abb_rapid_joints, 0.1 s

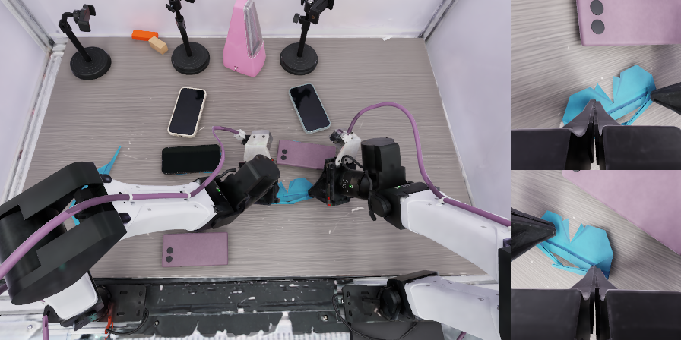R joints 13 80 24 3 -28 10, 244 -160 28, 41 58 -70, 35 -81 -47, 0. L joints -58 110 53 13 -14 -48, 258 -69 21, 58 -46 -68, -20 -88 43, 0. Camera 15 -13 709, 38 -1 -92, 0 -100 1
T_ROB_R: MoveAbsJ [12.5,79.8,24.4,3.3,-27.8,9.5], vmax, fine, tool0;
T_ROB_R: g_MoveTo 0.0;
T_ROB_L: MoveAbsJ [-57.8,109.7,52.8,13.2,-14.2,-47.9], vmax, fine, tool0;
T_ROB_L: g_MoveTo 0.0;

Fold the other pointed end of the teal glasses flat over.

T_ROB_R: MoveAbsJ [13.3,82.7,23.8,6.7,-28.1,10.0], vmax, fine, tool0;
T_ROB_L: MoveAbsJ [-57.8,110.3,52.9,13.2,-14.2,-48.1], vmax, fine, tool0;
